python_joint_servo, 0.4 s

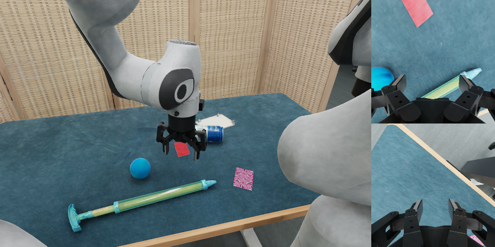R joints -33 -22 -17 -159 -10 137 55, 242 -530 184, -1 0 -100, -62 78 0, 42. L joints -31 11 -10 -139 6 149 -60, 372 -70 95, 1 2 -100, -51 -86 -2, 85. Camera -147 54 543, 82 -22 -53, -26 -97 0
right.servo_j([-0.576, -0.388, -0.300, -2.770, -0.174, 2.391, 0.962])
right.gripper.move(0.042)
left.servo_j([-0.543, 0.184, -0.169, -2.424, 0.107, 2.596, -1.049])
left.gripper.move(0.085)

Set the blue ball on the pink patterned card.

left.servo_j([-0.436, 0.112, -0.128, -2.521, 0.032, 2.631, -0.828])
